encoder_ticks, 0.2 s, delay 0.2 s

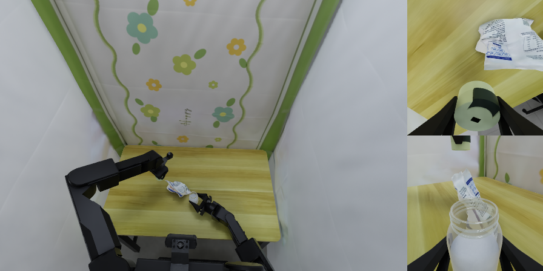R joints -12 20 33 -87 -21 30 1, 413 -2 69, 51 86 -7, 86 -51 0, 52. L joints 94 -36 -111 89 99 12 -71, 487 184 184, -1 -1 -100, -62 -79 1, 45. Camera -43 -70 1219, 62 2 -78, 4 -100 1
1910,2274,2422,1061,1806,2390,2054,52,3122,1634,781,3059,3180,2188,1242,45

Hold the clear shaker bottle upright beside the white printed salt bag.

1827,2263,2410,1189,1795,2401,2033,12,3126,1709,771,3034,3160,2103,1247,0
